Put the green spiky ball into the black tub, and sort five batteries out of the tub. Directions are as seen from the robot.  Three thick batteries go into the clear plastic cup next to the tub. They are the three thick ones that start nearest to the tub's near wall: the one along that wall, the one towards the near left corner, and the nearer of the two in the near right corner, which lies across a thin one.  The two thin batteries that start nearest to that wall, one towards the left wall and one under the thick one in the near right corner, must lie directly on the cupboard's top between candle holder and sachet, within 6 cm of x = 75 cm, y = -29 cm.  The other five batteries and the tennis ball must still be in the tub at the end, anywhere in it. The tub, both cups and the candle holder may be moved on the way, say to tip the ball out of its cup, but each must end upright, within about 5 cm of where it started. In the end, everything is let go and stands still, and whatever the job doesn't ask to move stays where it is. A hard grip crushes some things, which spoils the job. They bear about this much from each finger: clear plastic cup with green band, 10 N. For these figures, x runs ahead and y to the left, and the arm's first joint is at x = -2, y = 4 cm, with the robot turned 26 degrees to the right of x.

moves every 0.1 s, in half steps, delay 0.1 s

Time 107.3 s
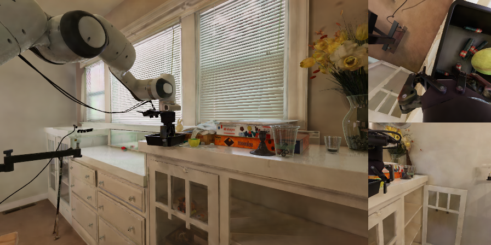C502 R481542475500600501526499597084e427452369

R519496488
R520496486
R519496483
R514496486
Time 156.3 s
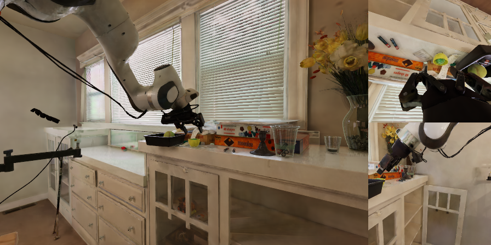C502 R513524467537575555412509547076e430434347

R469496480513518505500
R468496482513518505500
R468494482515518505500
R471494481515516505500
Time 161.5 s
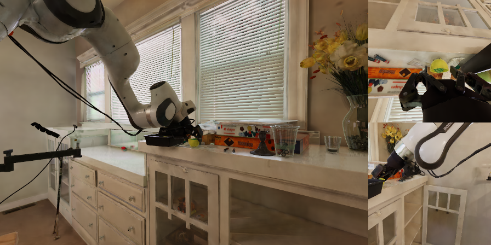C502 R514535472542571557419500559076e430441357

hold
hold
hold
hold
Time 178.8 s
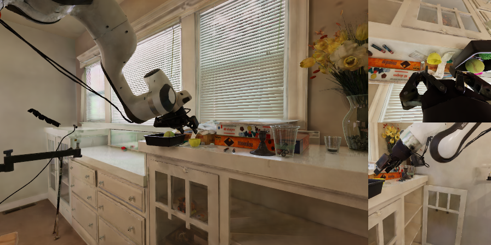C502 R506523469539571558414507550072e429433347

R442502490463460480500
R446502491463460478500
R448500492461460478500
R450500492461460478500
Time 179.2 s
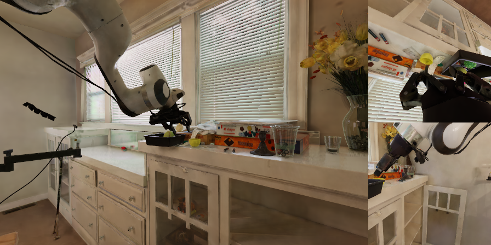C502 R497523470535577553407522530072e427430344

R450498492461458478500
R453494494464458476500
R458494493464458476500
R459492496465460474500
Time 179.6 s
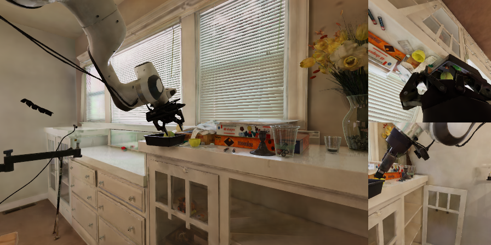C502 R489523470532582548406533508072e426429343

R461492497465460474500
R462490499465460474500
R463490502465460474500
R464490504465460474500
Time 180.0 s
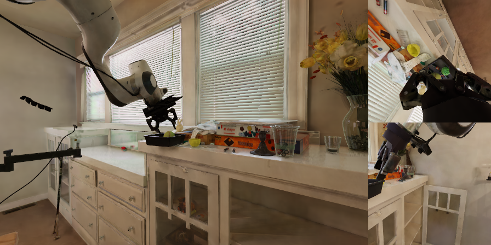C502 R480523471531586540412542479072e423427342

R464490506465460474500
R464490506465460474500
R464488506465460474500
R464488506465462474500
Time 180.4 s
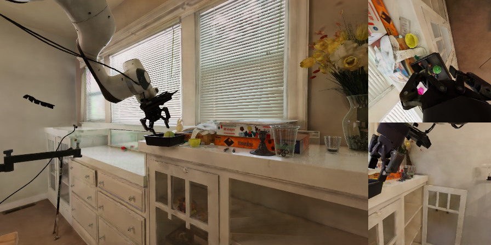C502 R473523471532588534422545456072e421427343

R466486507465462474500
R467486509465462474500
R471490511466462475500
R476496515468464476500
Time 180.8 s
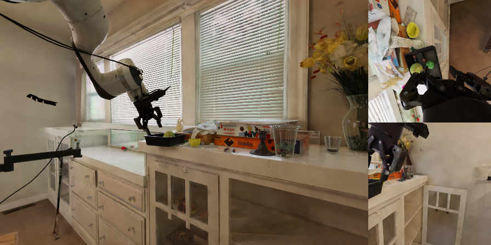C502 R464521472536590525440542432072e419427345

R496518518475472480500
R513534522484482486500
R525544524489488490500
R529536521493494491500
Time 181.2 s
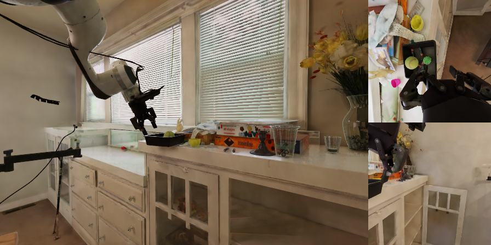C502 R461523473538590521452539421072e418428347

R530530522496498492500
R531522520498500493500
R529518519498500493500
R529516519500500494500
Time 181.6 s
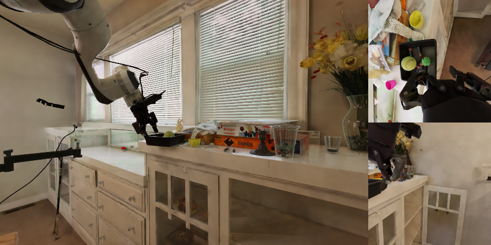C502 R462529473539590520454537419072e421430349

R527516520500500494500
R527518520500500494500
R526518522500500494500
R524514521502500494500
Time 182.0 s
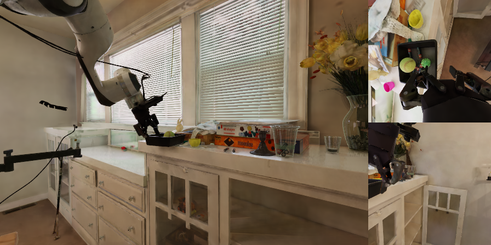C502 R464531474539590519454537419072e422432350

R522508521502502494500
R521504518503502492500
R519500518503502492500
R517500517503502492500
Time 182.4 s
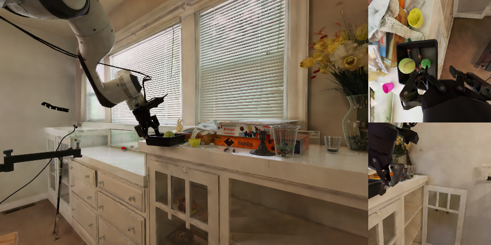C502 R464532474539590519454537419072e422432351

R517500517502502494500
R514502516
R509502510
R506502506
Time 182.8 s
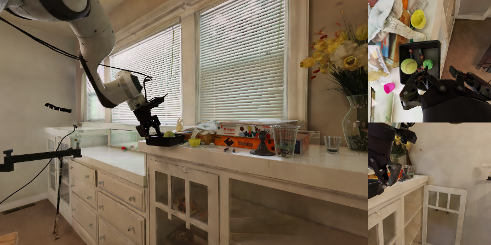C502 R466532476541589520455538419072e422433352

hold
hold
hold
R499498496
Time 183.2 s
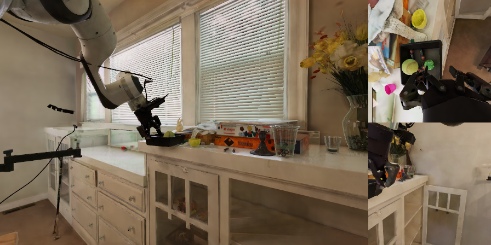C502 R466532476541589519455538420072e423434353

R498500495
R498500495
R498500495
R498500495
R498500495
R498500495
R498500495
R498500495
R499500496
R499500496
R499498496
R499498496
R499498496
R499498497
R498494495500500500460
R496492492500500500460
R498494493500500500460
R498496495500500500460
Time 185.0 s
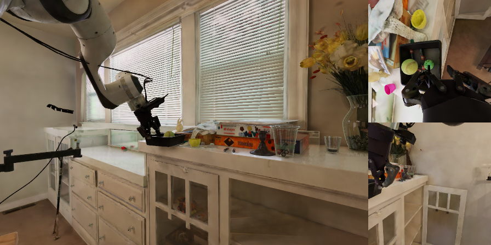C502 R466532476541589519455539419049e422434353

R499498496500500500460
R499500497500500500461
R499500497500500500471
R501498498500500500480
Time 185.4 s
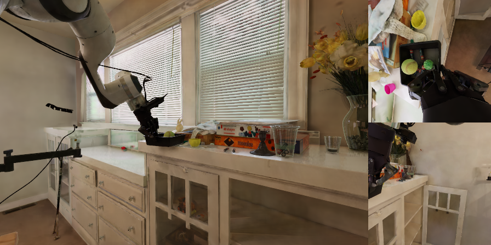C502 R466532476541589519455539419015e422433353

R500498500500500500490
R500498500500500500491
R500498500500500500491
R500498500500500500491
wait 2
R491480495
R484460490
R465456468502502501491
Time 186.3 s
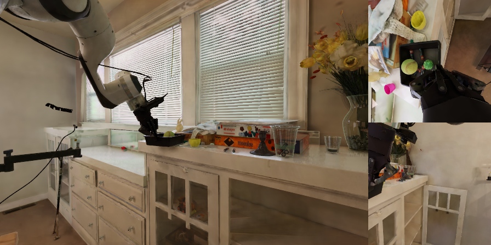C502 R466531475542589519455538419009e422433352

R448456449502504501491
R451466448
R452472434501506503491
R456474422501508503491
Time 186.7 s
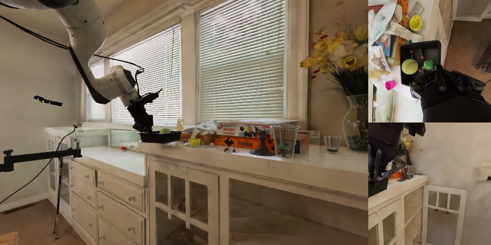C502 R459526469543589518454538420009e417427346

R457474412503508503491
R467476433503506503491
R483476430506506502491
R499476427506504502491
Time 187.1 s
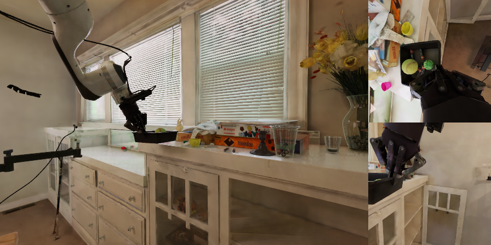C502 R454524457543589515451537421009e410422338

R508478418508506503491
R528478417508504503491
R543478422508502503491
R554478426506500502491
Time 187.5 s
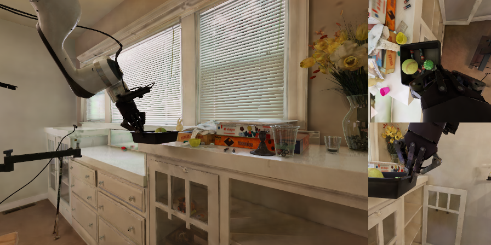C502 R457523444544589513447537424009e405418331

R545480450506498502491
R547482457506496502491
R553484460506494502491
R562484457506494502491
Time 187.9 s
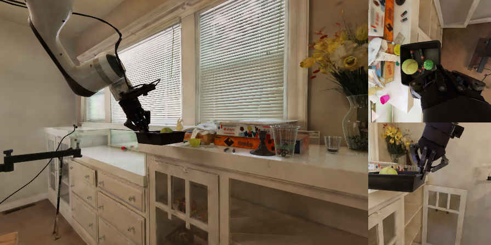C502 R464523435544589512445537425009e402416325

R552484468506494502491
R555482467506496500491
R557482465506496500491
R565482460508496501491
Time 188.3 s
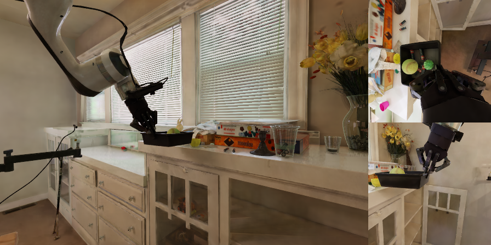C502 R474523426544589511444537426009e401415322

R553482470508494501491
R558482468506494500491
R559482466506496500491
R567482460506496500491
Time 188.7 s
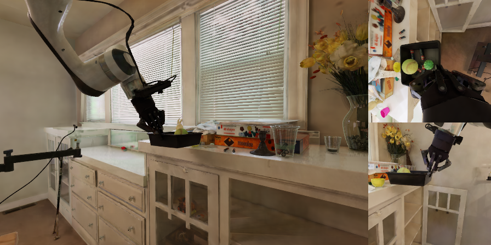C502 R482523418544589510443537426009e400415320

R555482471506496500491
R560482469506494500491
R563482467506494500491
R572482460506496500491
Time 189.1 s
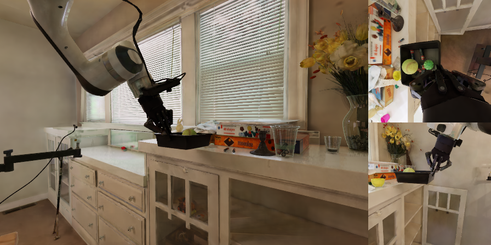C502 R491523410544589510442536427009e401415318

R559482472506496500491
R562484469507496498491
R565484468507494498491
R574484461507494498491
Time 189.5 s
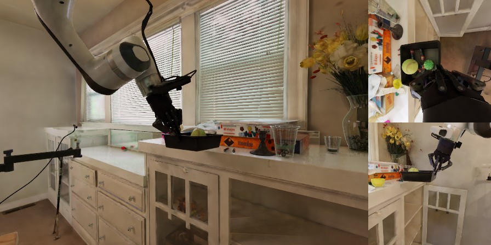C502 R499523402544590509441536428009e402414317

R561484471507494498491
R566484471507496498491
R568484469507496498491
R577486462507496498491
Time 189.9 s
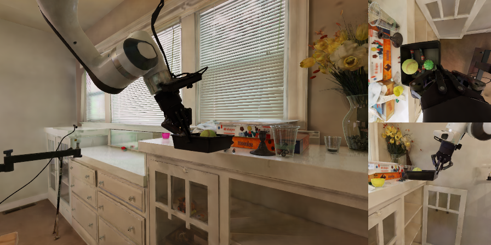C502 R507522394543590509440536429009e403414316

R567486473507496498491
R574488471505496498491
R578488473505496498491
R589490466505496498491
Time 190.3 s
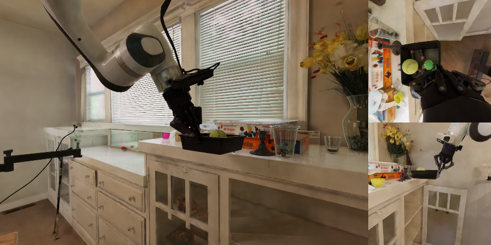C502 R514522387543590508438536430009e404414315

R580490480506494496491
R587490478506494496491
R592490476506496496491
R599490468506496496491
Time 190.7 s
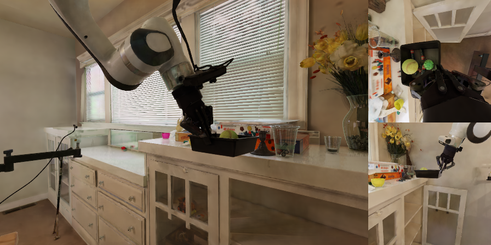C502 R522521378543590508438536431009e407415314

R589490477506496496491
R592490474504496495491
R595490473504496495491
R604490465504496495491
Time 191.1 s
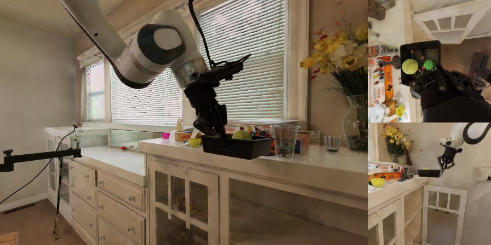C502 R530521371543590508437536432009e410415315

R590490475504496495491
R596492471504496495491
R597492467504496495491
R605492461502498494491
